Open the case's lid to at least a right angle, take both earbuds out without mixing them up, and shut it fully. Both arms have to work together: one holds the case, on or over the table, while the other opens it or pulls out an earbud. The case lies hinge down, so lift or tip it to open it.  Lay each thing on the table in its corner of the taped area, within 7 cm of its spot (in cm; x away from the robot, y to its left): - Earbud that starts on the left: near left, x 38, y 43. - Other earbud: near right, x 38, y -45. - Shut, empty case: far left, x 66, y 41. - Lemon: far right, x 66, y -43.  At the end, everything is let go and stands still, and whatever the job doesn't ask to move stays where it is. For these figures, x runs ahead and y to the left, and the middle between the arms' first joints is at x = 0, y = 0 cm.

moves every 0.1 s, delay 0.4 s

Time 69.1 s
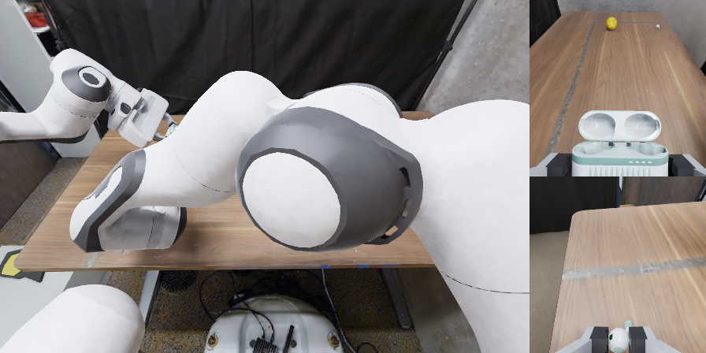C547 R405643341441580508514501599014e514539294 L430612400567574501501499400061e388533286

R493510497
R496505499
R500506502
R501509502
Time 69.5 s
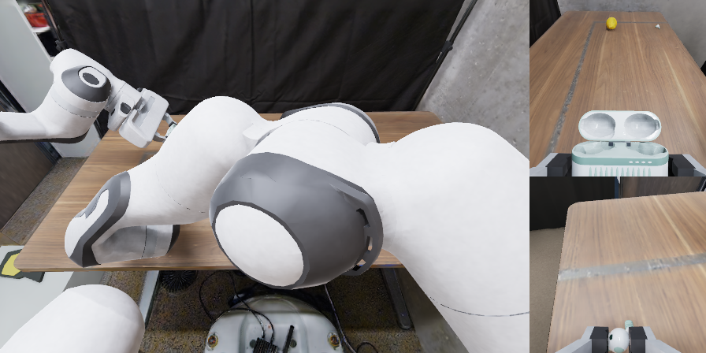C547 R402649339443582509516501599014e509544291 L430612400567574501501499400061e388533286

R499509501
R498506501
R499506501
R499507501
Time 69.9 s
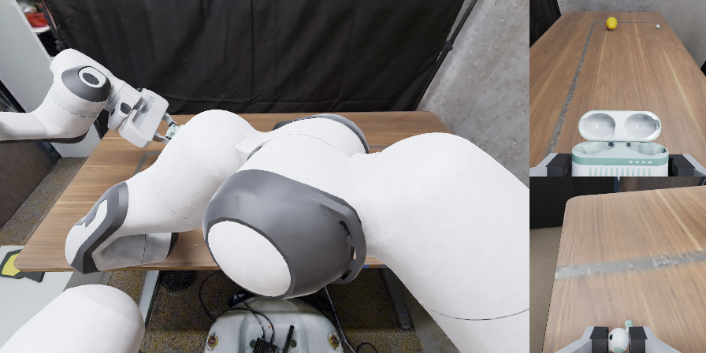C547 R401652339443582509516500599014e507547291 L430612400567574501501499400061e388533286

R499504501
hold
R499498501
hold
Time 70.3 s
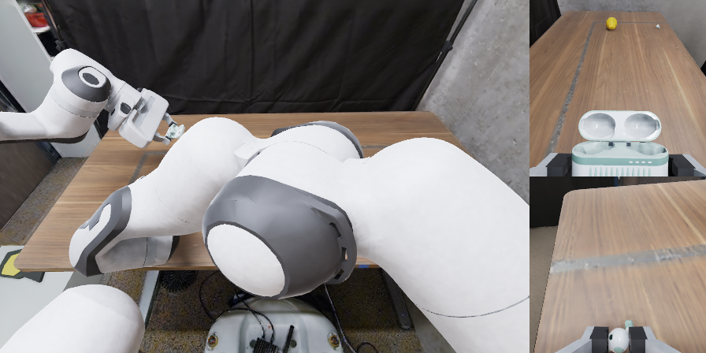C547 R401655339443582509516500599014e507549291 L430612400567574501501499400061e388533286

hold
hold
R500500499500500499514
R500500499500500499511
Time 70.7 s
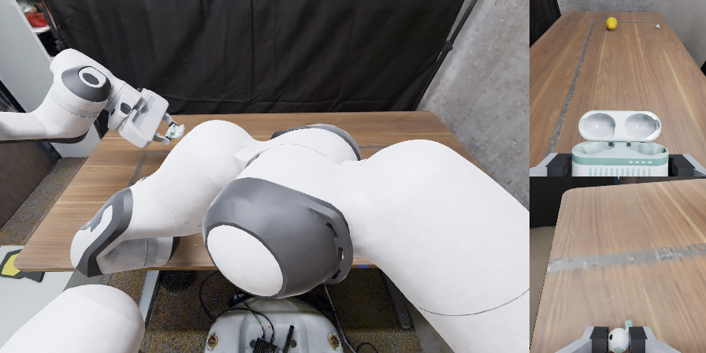C547 R401656339443582509516500599014e506550291 L430612400567574501501499400061e388533286

R500500500500500499507
hold
hold
hold
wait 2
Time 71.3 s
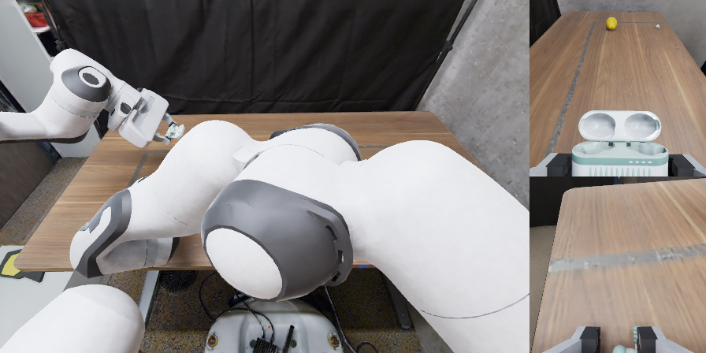C547 R401656339444582509516500599023e506550291 L430612400567574501501499400061e388533286

R507487500
R513474500
R521466502
R524470503
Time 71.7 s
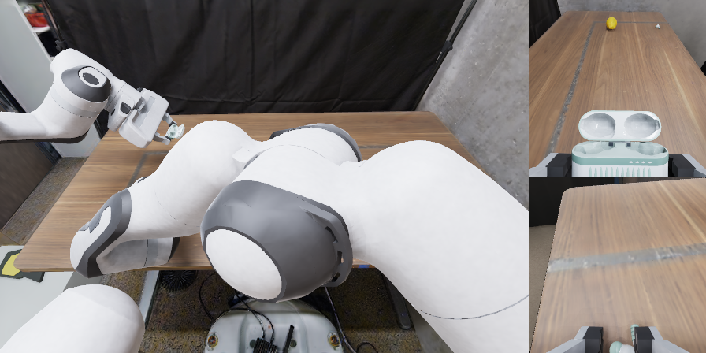C547 R401656339444582509516500599022e507549291 L430612400567574501501499400061e388533286

R527482508
R529487511
R530489514
R531490514
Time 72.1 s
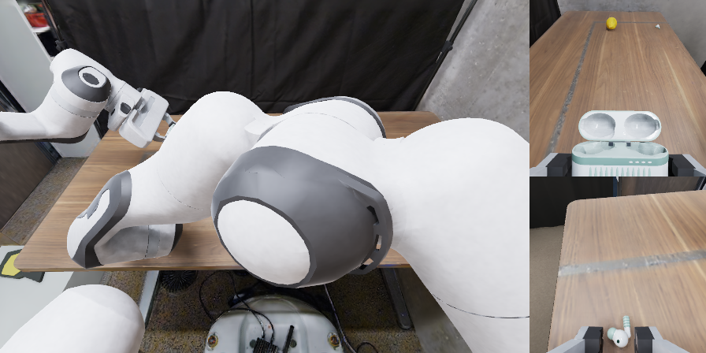C547 R406645340444582509516500599022e511540291 L430612400567574501501499400061e388533286

R530490514
R530490514
R530490515
R530490514
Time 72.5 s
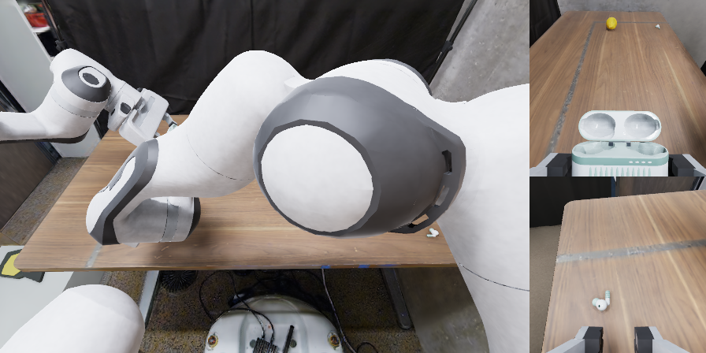C547 R418640345444582509516500599022e519532295 L430612400567574501501499400061e388533286

R529490515
R528489515
R525488518500499502500
R523488521500498503500e527495511
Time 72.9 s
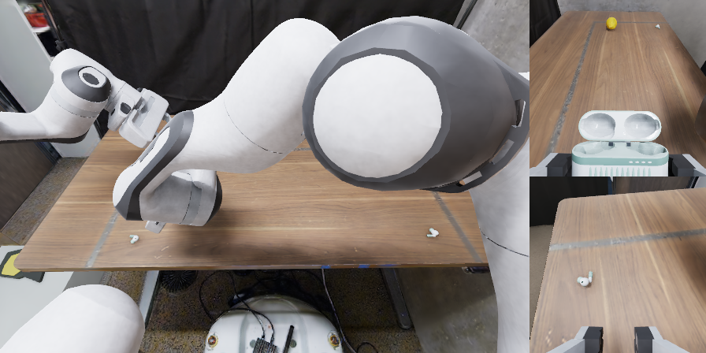C547 R430636352444582509516500599022e529527299 L430612400567574501501499400061e388533286

R519487525500498503500
R517488527500497503500
R510486528500496504500
R506486529500496505500
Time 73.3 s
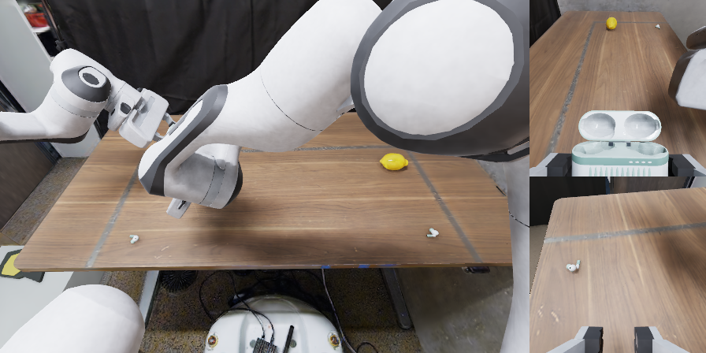C547 R441632360443582509516500599022e538523302 L430612400567574501501499400061e388533286

R502488532500496506500
R498489532501496506500
R495488532501495506500
R494487533500495506500
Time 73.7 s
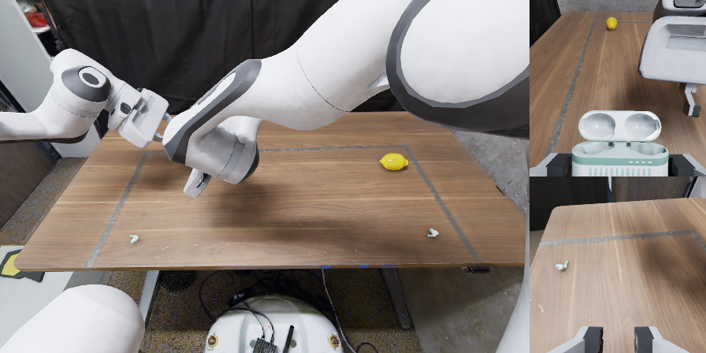C547 R448626371439579507512500599022e546523305 L430612400567574501501499400061e388533286

R494488531500495506500
R495490528500496506500
R496493520500497504500e506515511
R495493516501498503500
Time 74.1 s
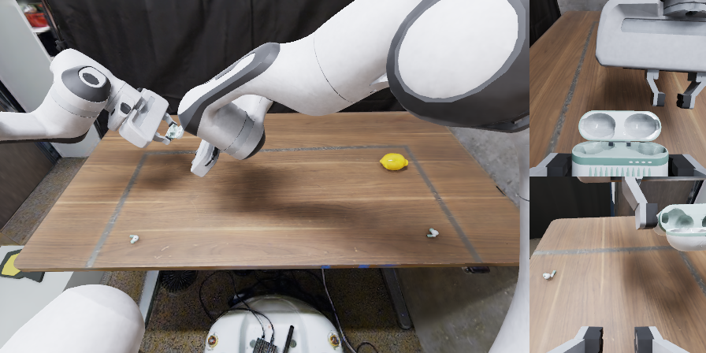C547 R448621384433574504506500600022e549527310 L430612400567574501501499400061e388533286

R495494513501499503500
R495494511500499503500
R496495509
R497496508500498501500
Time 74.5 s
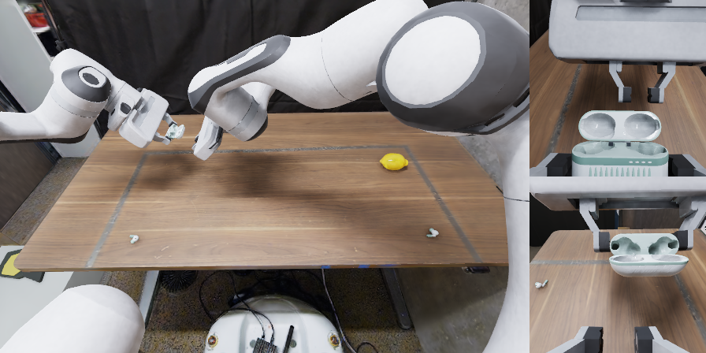C547 R446617394428570500501501600022e551533315 L430612400567574501501499400061e388533286

R498498505
R494496504
R492494503
R492495501
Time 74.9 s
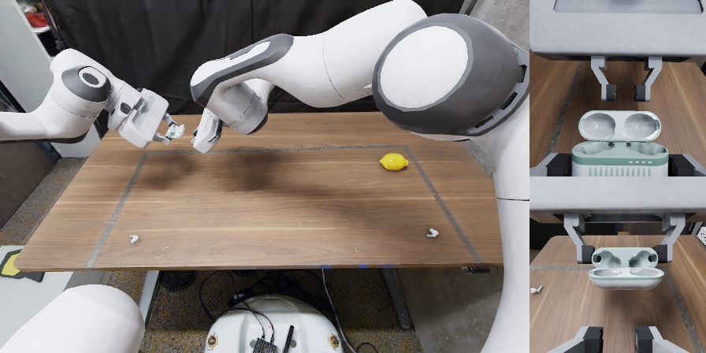C547 R445615398426568499500501600022e551536316 L430612400567574501501499400061e388533286

R497499501
R502502502
R501501502
hold
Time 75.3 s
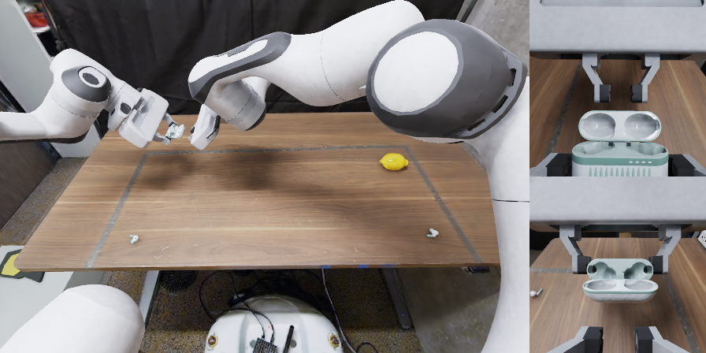C547 R442613399426568498499501600022e550537317 L430612400567574501501499400061e388533286

R498499499
hold
hold
hold
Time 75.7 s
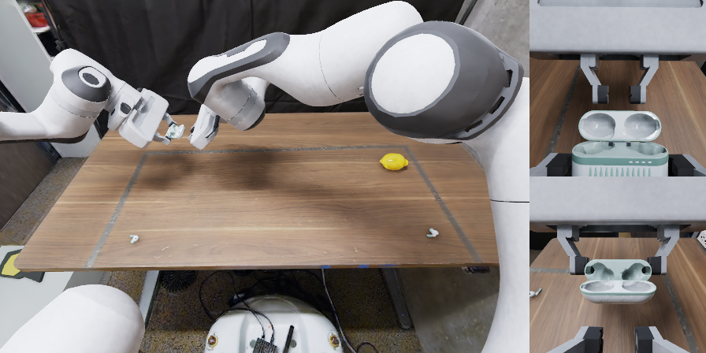C547 R443613400426568499499501600022e549537317 L430612400567574501501499400061e388533286

R494501501
R488502501
R487501500
R490499500
R497494501
R498491501
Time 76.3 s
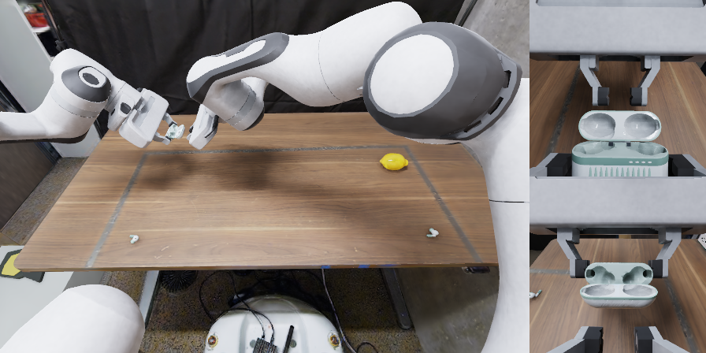C547 R441613400426567499499501600022e549537317 L430612400567574501501499400061e388533286

R498489500 L502501499
R496489500 L502501499
R494491499 L502501500
R493493499
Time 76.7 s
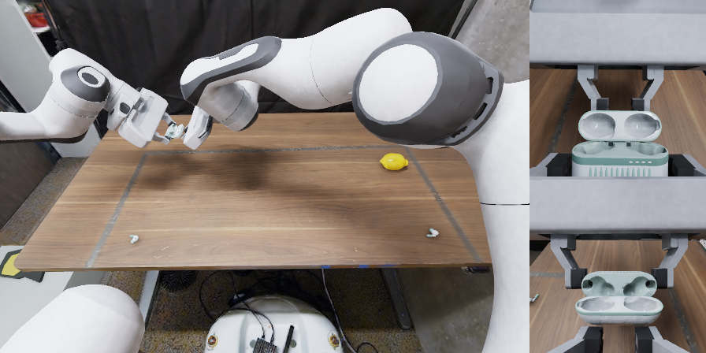C547 R438613400426568499499501600022e546539317 L430611400567574501502500400061e388533286

R493495499
R494496499 L498499501
R494497500
R494498500
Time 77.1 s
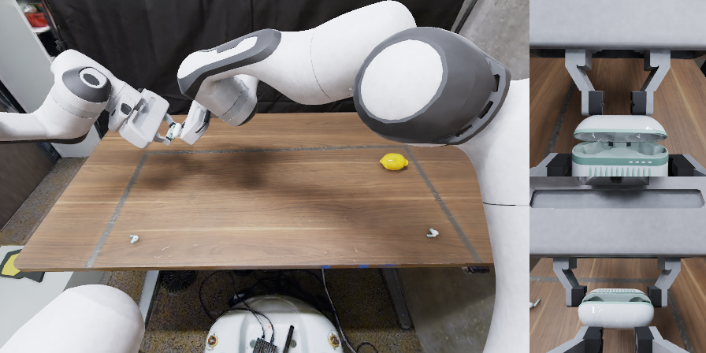C547 R437609400426567499499500600022e546538316 L430612399567574500501499400061e388533286

R494498500
R494499500
R496499500
R496499500
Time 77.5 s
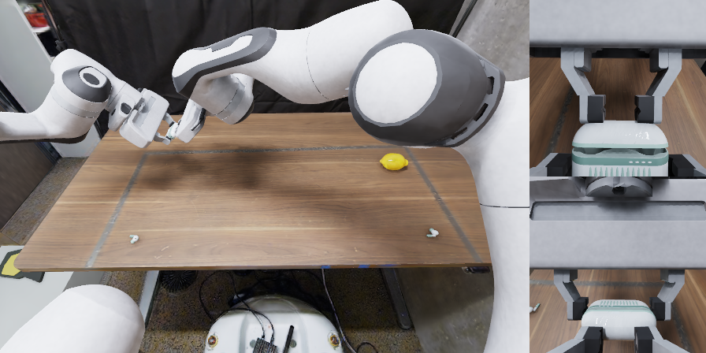C547 R435607400426567499499500600022e544538315 L430612400567574501501500400061e388533286

R497499500
R498500500
hold
hold
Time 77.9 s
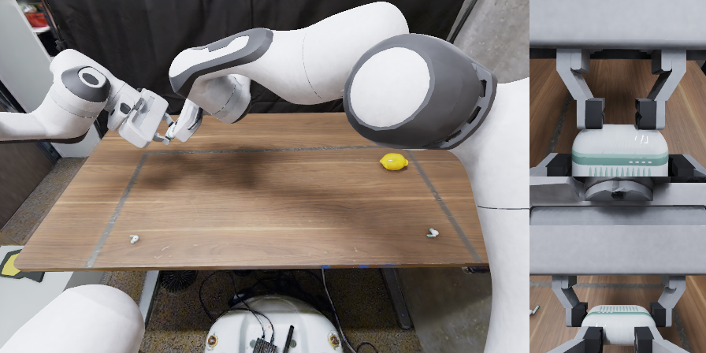C547 R433607400426567499499500600022e543538315 L430612400567574501502499400061e388533286

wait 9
R510490500
R521480500
R532475496 L491512504499497507500
R535478492 L478524507499494514500
R533488487 L475532509498494518500
R533492484 L480530510497494518500
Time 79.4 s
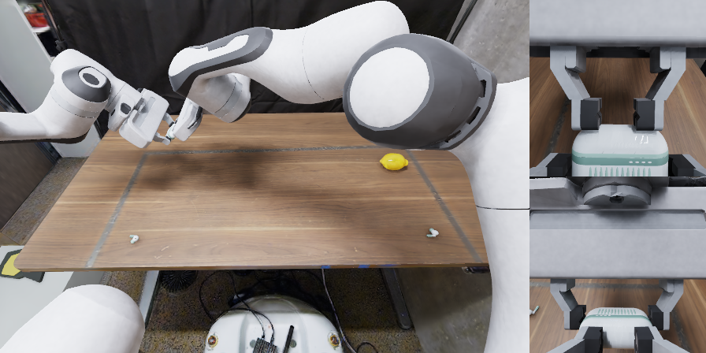C547 R434605400426568499499500600022e544537315 L431612399567574500501499400061e388533287

R535493482 L478530510497494518500
R535492482 L476529509498495517500
R534493482 L476530508498495517500
R534494481 L476531509498494518500
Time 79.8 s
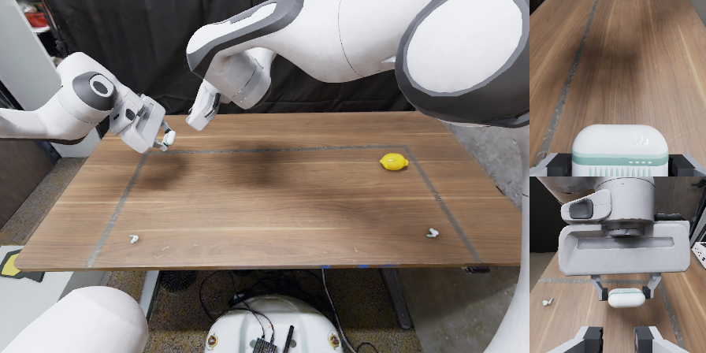C547 R447597398426568499499501600022e553526311 L423621402552585503509498400061e392532290

R535494481 L477529510498494518500
R535493481 L478529510498494518500
R534492482 L479530508498495515500
R532494483 L482530507498496512500
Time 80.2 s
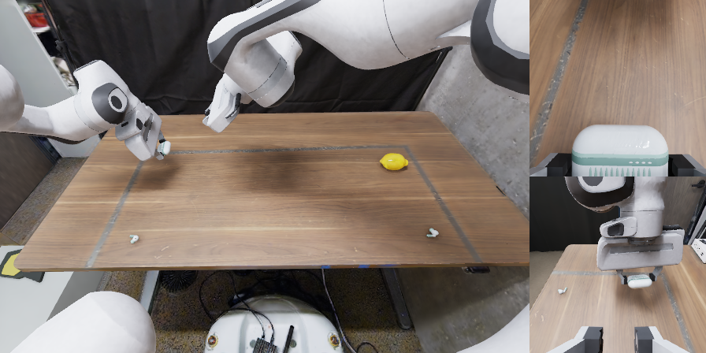C547 R460594391426568499499501600022e562517305 L414633405530595502517497402061e398532296

R521497488 L489519505499498507500
R509500493 L492515504500499505500
R500501497 L494515502500499504500
L494520502500499504500
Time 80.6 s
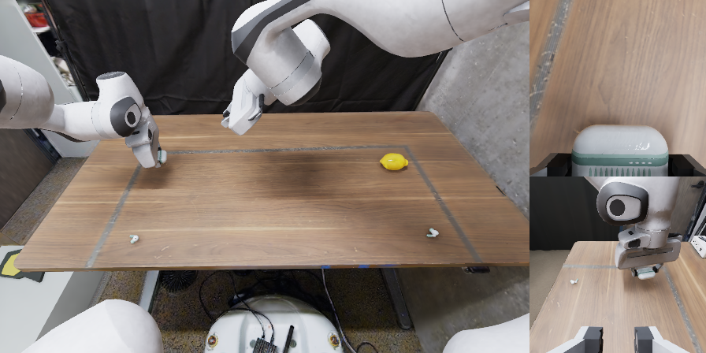C547 R473591385426567499499500600022e568509297 L407645408508600501525499403061e404535303

R502501500 L496514503
R502501499 L497508502
R502501499 L497507501
L498510500
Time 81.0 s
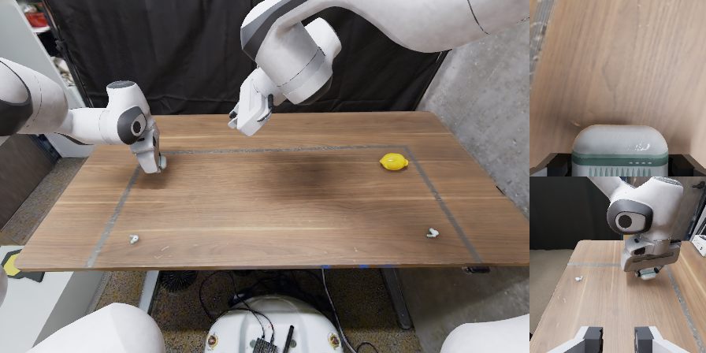C547 R476590383426567499498500600022e569506293 L404652408502600500527499404061e405539307

L498511501
L498508501
L498508501
L498508501
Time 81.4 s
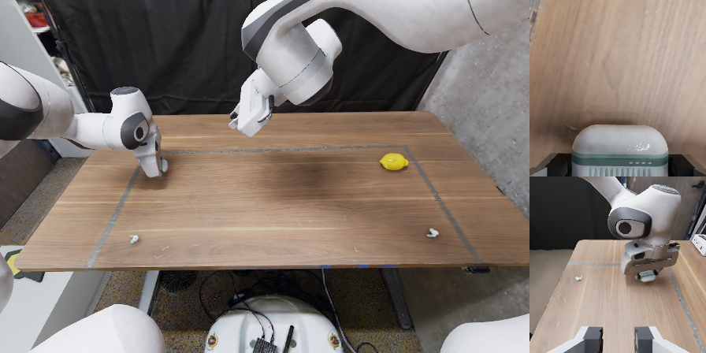C547 R477591383426567499499501600022e569506293 L404656409501600500527500404061e405542308

L498506501
L498503501
L498500501
L498501501
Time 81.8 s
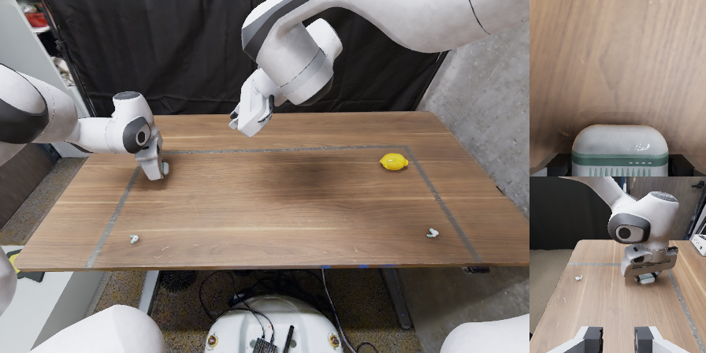C547 R477590383426567499499500600022e569506293 L404659409501600500527500404061e405544309

L498501501
hold
hold
hold
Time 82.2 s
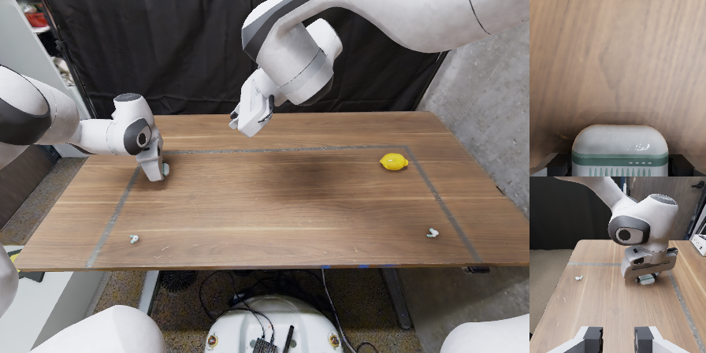C547 R477590383426567499499500600022e569506293 L404660409500600500527500404061e405545310

hold
L500500500499500500517
L500500500500500500517
L500500500500500500513
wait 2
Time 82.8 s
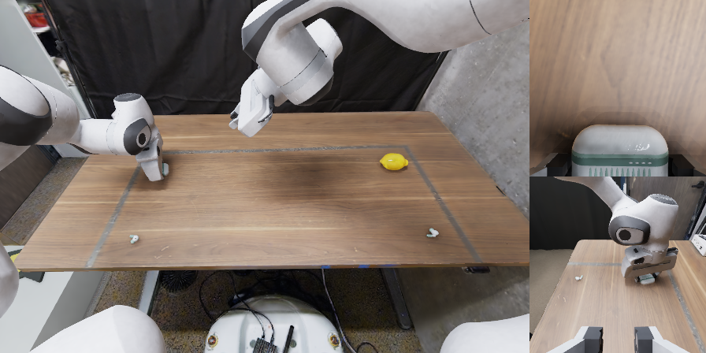C547 R477590383426567499499500600022e569506293 L403660409500600500527500404063e405545310

hold
L500486499
L500473499
L500463499
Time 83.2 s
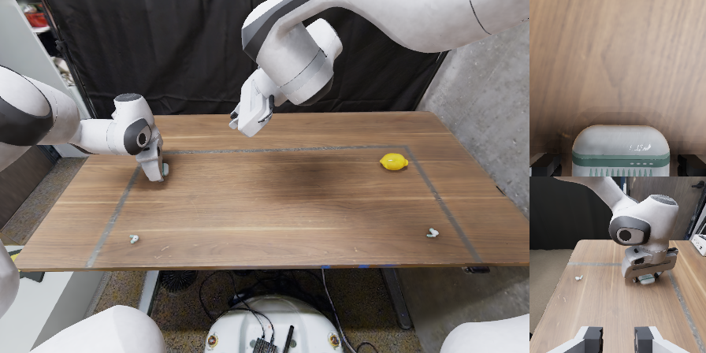C547 R477590383426567499499500600022e569506293 L403660409500600500527500404078e405544310

L501465498
L501470499
L501469499
L500480499
L501494498
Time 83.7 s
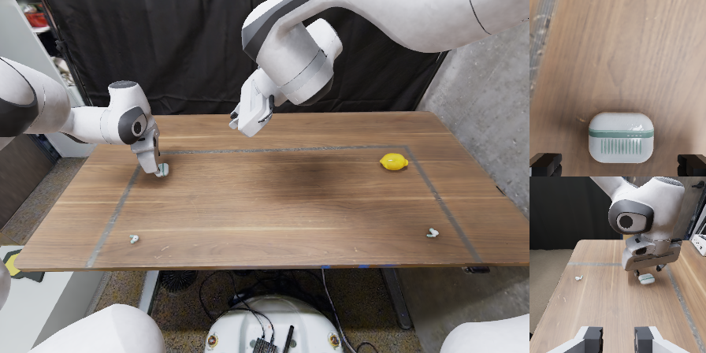C547 R477590383426567499499500600022e569506293 L403649409499600500527500404078e406538307

L502505499
L500503500
hold
hold
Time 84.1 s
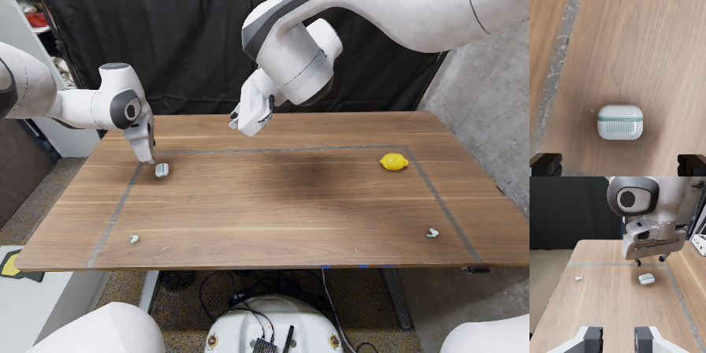C547 R477590383426567499499500600022e569506293 L403639409499600500527500404078e407533304

hold
hold
hold
hold
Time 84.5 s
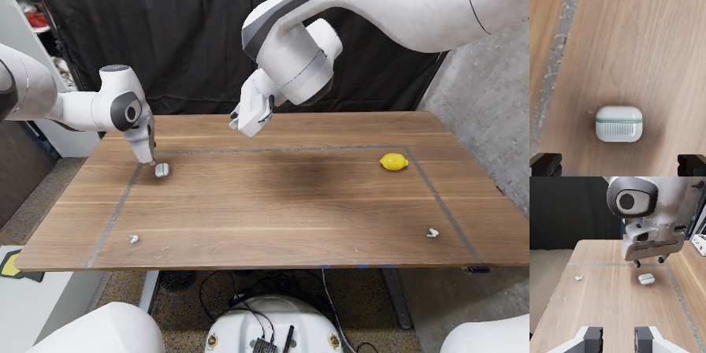C547 R477590383426567499499500600022e569506293 L403640409500600500527500404078e407533304

hold
hold
hold
hold
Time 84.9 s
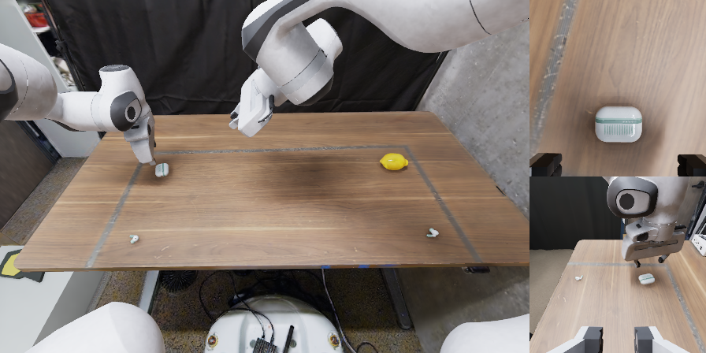C547 R477590383426567499499500600022e569506293 L403640409500600500527500404078e407533304

hold
hold
hold
hold
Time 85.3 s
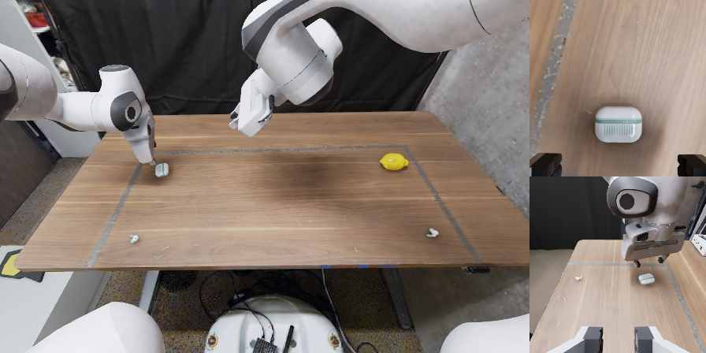C547 R477590383426567499499500600022e569506293 L403640409500600500527500404078e407533304

hold
hold
hold
hold
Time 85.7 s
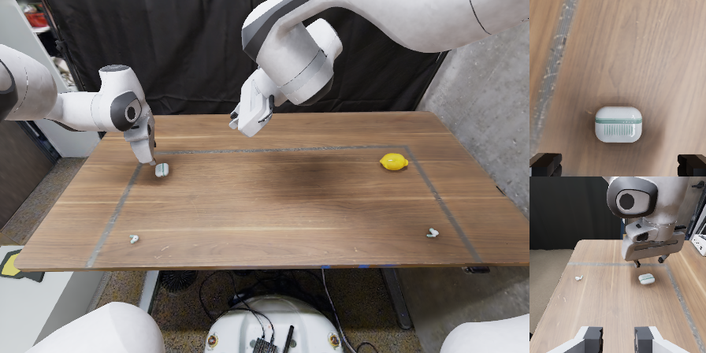C547 R477590383426567499499500600022e569506293 L403640409500600500527500404078e407533304

done
